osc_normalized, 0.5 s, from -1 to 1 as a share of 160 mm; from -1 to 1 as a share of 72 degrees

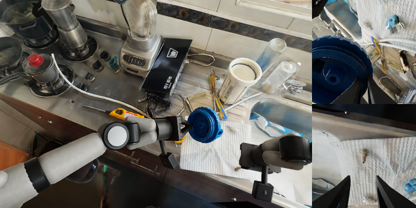R 429 -55 94, 1 0 -100, -17 99 0, 35. L 452 159 166, 58 -63 -52, 4 66 -75, 8. Camera 217 170 706, 44 18 -88, 37 -93 -1

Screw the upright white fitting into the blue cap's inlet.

[-0.023, -0.007, -0.134, 0.000, 0.003, -0.001, 0.23, -0.002, -0.002, 0.001, 0.000, 0.000, 0.000, 1.00]
